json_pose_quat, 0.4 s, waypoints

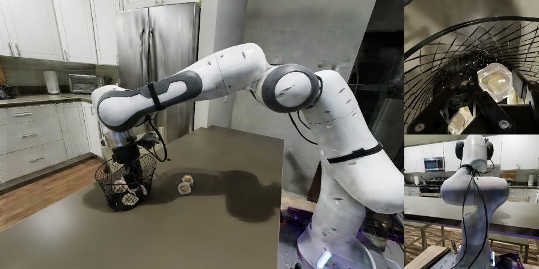R 602 219 24, -31 -4 -95, -62 77 16, 49. Camera 223 559 408, 40 -85 -34, -89 -44 7
{"arm": {"position": [0.602, 0.219, 0.024], "rotation": [0.153, 0.338, -0.928, -0.033], "gripper": 0.049}}

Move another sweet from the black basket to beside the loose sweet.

{"arm": {"position": [0.608, 0.220, 0.046], "gripper": 0.047}}
